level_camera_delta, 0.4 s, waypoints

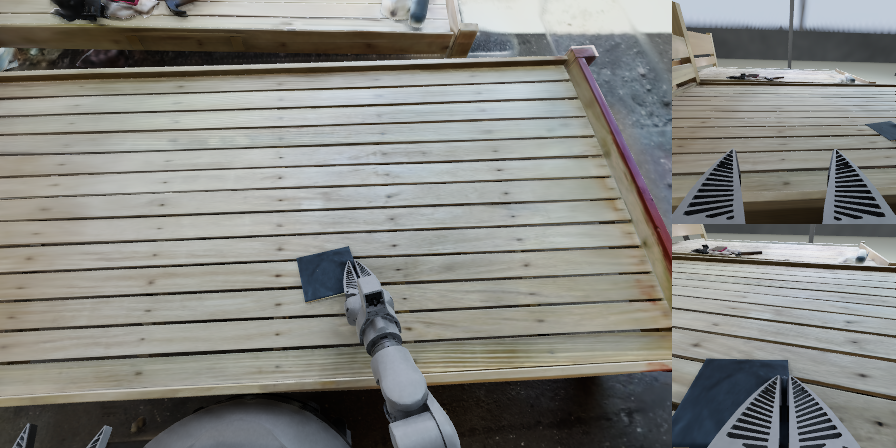R 48 763 180, -19 62 76, 97 -1 25, 8. L -453 629 -139, 3 36 93, 100 -2 -2, 119. Camera 790, 1 93 36, 100 -1 0

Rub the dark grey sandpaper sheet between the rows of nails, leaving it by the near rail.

R563504498499497500492
